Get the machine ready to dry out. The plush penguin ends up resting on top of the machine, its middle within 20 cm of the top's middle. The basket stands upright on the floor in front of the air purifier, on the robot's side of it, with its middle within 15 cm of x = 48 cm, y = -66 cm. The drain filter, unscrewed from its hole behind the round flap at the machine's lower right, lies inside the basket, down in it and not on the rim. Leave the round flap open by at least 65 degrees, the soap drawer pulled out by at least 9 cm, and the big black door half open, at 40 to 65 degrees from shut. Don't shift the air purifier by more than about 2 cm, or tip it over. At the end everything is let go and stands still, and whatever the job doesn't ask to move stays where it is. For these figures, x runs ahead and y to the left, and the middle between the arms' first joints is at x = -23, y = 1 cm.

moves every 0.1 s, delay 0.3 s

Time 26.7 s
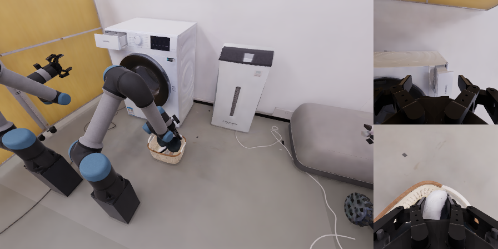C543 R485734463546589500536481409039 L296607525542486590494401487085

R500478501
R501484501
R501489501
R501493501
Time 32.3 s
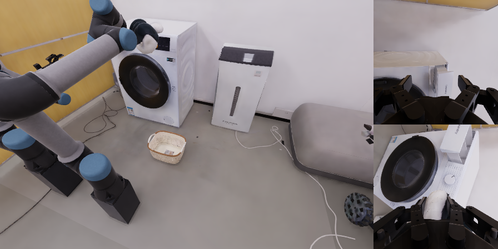C543 R417562499500558581483420557037 L296607525542486590494401487085

hold
hold
R501499503
R503494512501500500490
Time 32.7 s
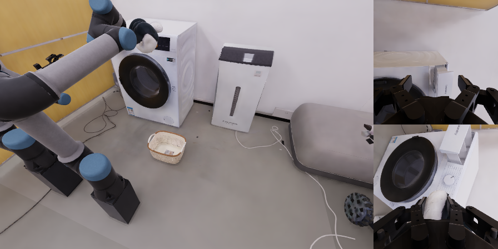C543 R416562499500558582482420557037 L296607525542486590494401487085

R506486526502499500490
R510479543504499500490
R512472561505498500490
R514468578506498500490
R514467592507497500490
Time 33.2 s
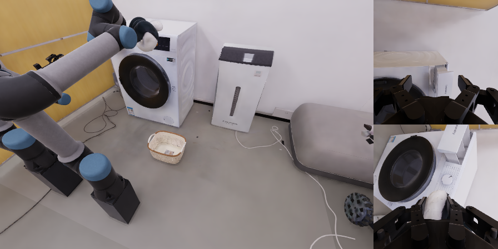C543 R416560500499557582482419556037 L296607525542486590494401487085

R513469603508497500490
R511474611509496501490
R507481615510496501490
R503490615510496501490
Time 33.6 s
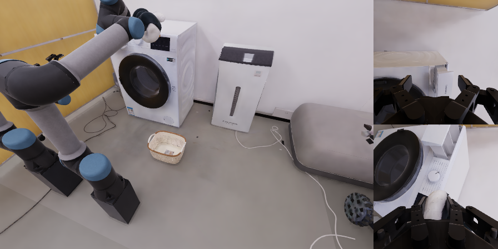C543 R419552515498553584481417552037 L296607525542486590494401487085

R498499611510496501490
R493507605509495502490
R489514595509496502490
R487519584508496502490
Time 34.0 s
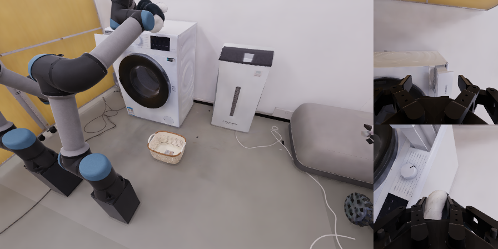C543 R422545545495546589479413544037 L296607525542486590494401487085

R486521571507496502490
R487521556505497501490
R490518541504498501490
R494514527
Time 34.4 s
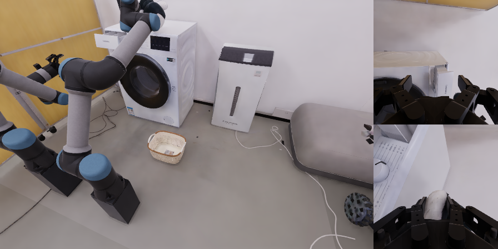C543 R420546568491538592478409536037 L296607525542486590494401487085

R497511516
R499508509
R500507506
R501506504
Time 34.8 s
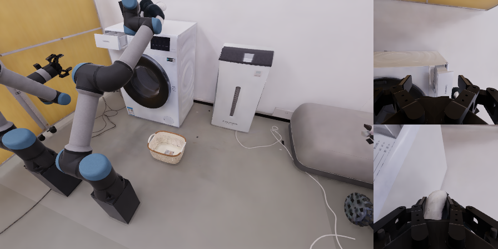C543 R417549578489535593478408532036 L296607525542486590494401487085

R501506504
R501505503
R501504502
R501502501
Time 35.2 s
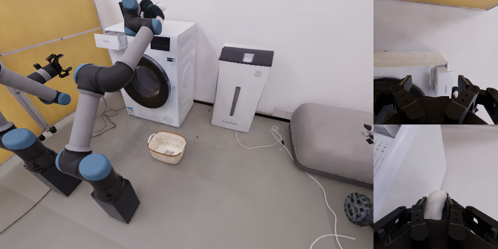C543 R417550580488534593478407531036 L296607525542486590494401487085

hold
hold
hold
R500504499
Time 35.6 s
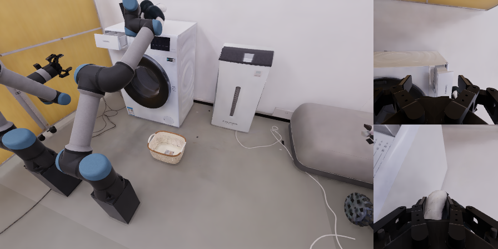C543 R417551581489534593479407531036 L296607525542486590494401487085

R500508499
R500512499
R499513499
R500511499
R500508499
R501506499499500500535
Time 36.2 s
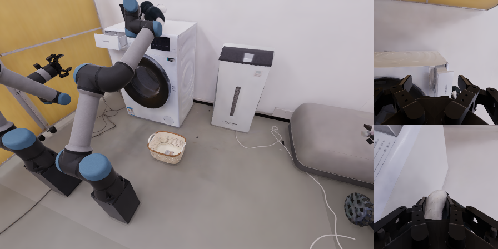C543 R417553581489534593479407531036 L296607525542486590494401487085

R501505499499500500535
R501504499499500500535
R502504499499500500535
R502503499499500500533
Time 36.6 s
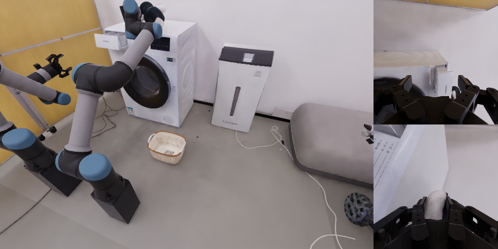C543 R416554581488533594478407530035 L296607525542486590494401487085

R501502499499500500519
R501500499499500500505
R501499499
R501498499
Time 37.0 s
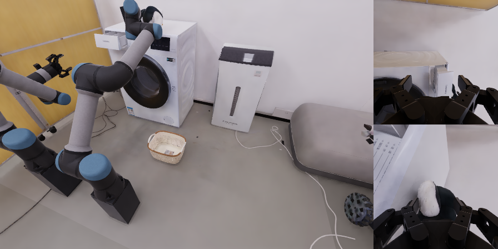C543 R416555581488534593478407531068 L296607525542486590494401487085

R501497499
R500496499
R500496499
R500497499
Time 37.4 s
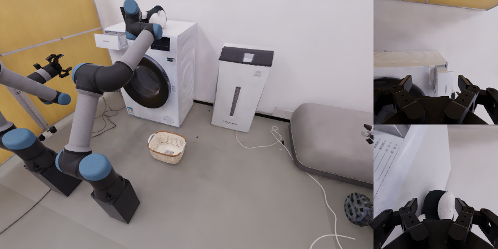C543 R417556581488535593478408532070 L296607525542486590494401487085

R500498500
R500496495
R501494490
R501493487
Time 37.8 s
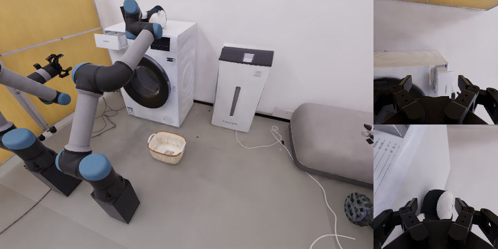C543 R417555581488535593478408532070 L296607525542486590494401487085

R502492485500500500484
R502491483500500500484
R502491482500500500484
R503490481
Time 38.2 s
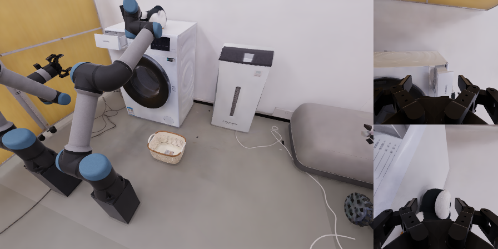C543 R417554579488535593478408532070 L296607525542486590494401487085

R503490481500500500492
R503490480
R503491482
R502494486
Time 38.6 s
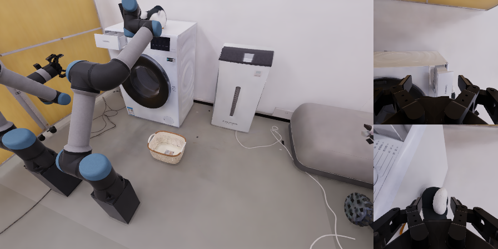C543 R417550574488534593478408531054 L296607525542486590494401487085

R501498491
R501501496
R500502498
R500503500
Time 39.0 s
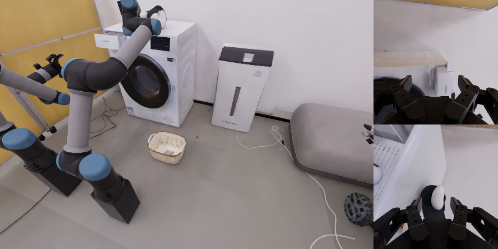C543 R418547570489534593478407531054 L296607525542486590494401487085

R500504500
R500504501
R500503501
hold
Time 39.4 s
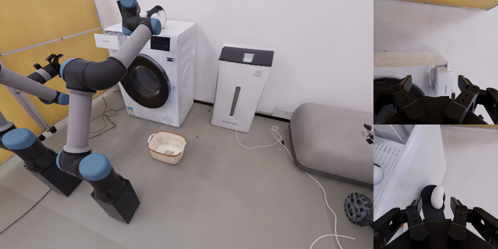C543 R418547569489534593478407531054 L296607525542486590494401487085

hold
hold
R501501498
R502504491497501500500
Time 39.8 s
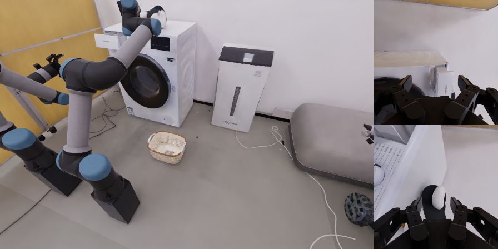C543 R418548569488534593478408531054 L296607525542486590494401487085

R503508480495502499500
R505514466492503498500
R506521450489504498500
R505530435486505497500
R504539421483506496500
R501549409482506496500
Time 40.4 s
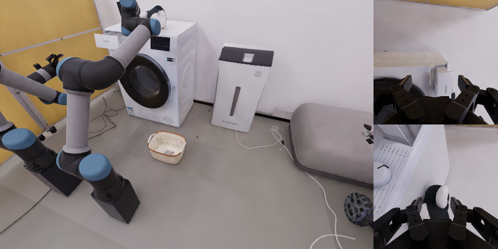C543 R419550565490538592478409535054 L296607525542486590494401487085

R499557399481505496500
R495565394480505496500
R493569393480504496500
R490570397481504496500
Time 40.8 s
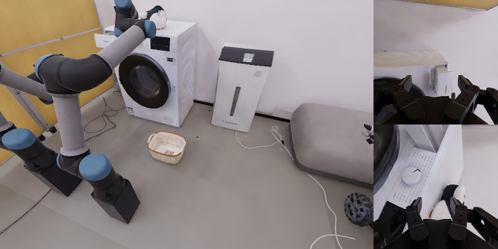C543 R420558548495550587477415547054 L296607525542486590494401487085

R490566406483503497500
R490558420486502497500
R492544440490501498500
R495529461494501499500
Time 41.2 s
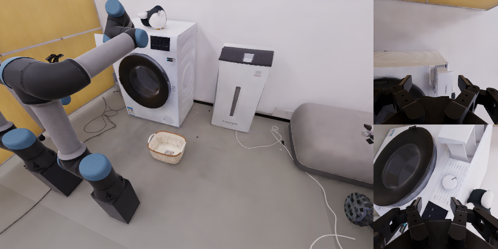C543 R418574522500563578477424561054 L296607525542486590494401487085

R497517477496501499500
R499509488
R500505494
R500502497
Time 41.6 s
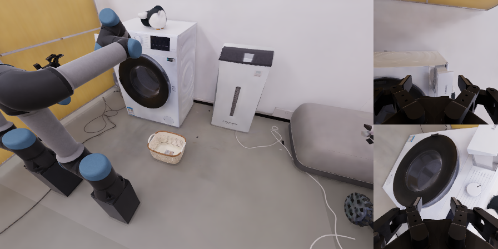C543 R416585507502570571476431568054 L296607525542486590494401487085

R500501498
hold
hold
R505509502
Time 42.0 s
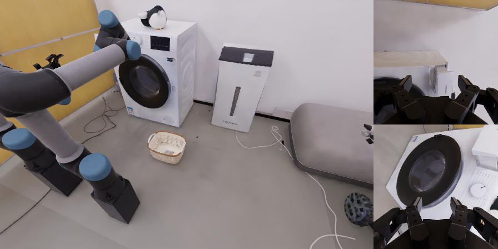C543 R416587505503571570476432569054 L296607525542486590494401487085

R519533506497503501500
R541570510494506502500
R565616510490511503500
R558604508491509502500
R573639498488513503500
R555607496491510503500
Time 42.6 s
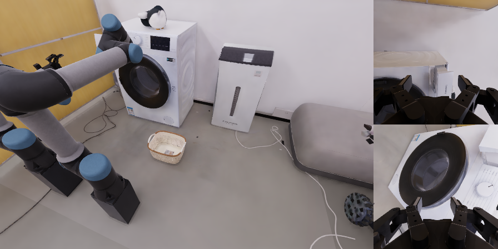C543 R420594505504573569478434571054 L296607525542486590494401487085

R568643481488513504500
R551612482490510503500
R561650461487514505500
R546617466489511504500
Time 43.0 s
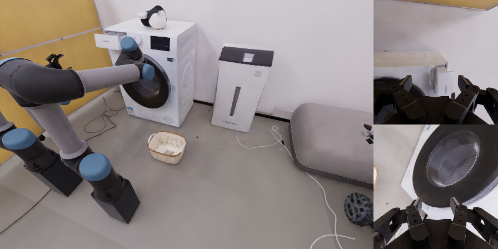C543 R435623506508578561486440579054 L296607525542486590494401487085

R550651442486515506500
R536616452489512505500
R535644426486515506500
R524610440489511505500
